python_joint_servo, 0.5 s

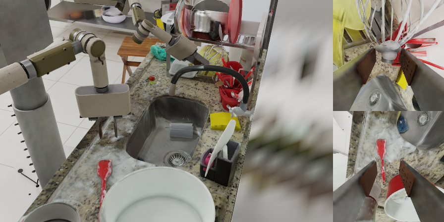R joints 6 61 -92 -85 -93 129, 498 -226 198, 0 0 -100, 91 42 0, 40. L joints 22 43 -104 -15 69 -143, 662 374 142, 79 18 -58, 59 -47 66, 41. Camera 921 -913 912, -25 74 -62, 95 32 0
right.servo_j([0.105, 1.071, -1.611, -1.475, -1.617, 2.250])
right.gripper.move(0.040)
left.servo_j([0.381, 0.745, -1.821, -0.268, 1.198, -2.492])
left.gripper.move(0.041)

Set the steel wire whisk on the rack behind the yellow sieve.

right.servo_j([0.103, 1.073, -1.611, -1.475, -1.613, 2.251])
left.servo_j([0.461, 0.687, -1.771, -0.049, 1.039, -2.567])
left.gripper.move(0.000)
